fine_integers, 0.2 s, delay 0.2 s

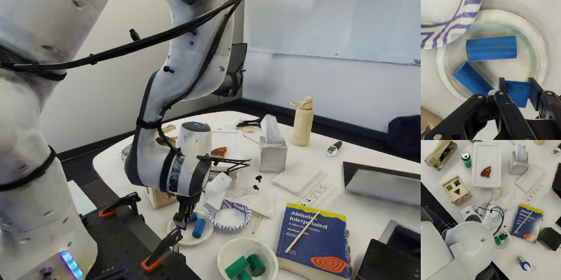R 324 6 60, -2 17 -99, -91 -42 -5, 29. Camera -21 -459 622, 63 64 -44, 70 -71 -2
32435,591,5990,-25338,16144,1663,2940

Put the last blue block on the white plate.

32445,975,2370,-25996,15188,1519,13
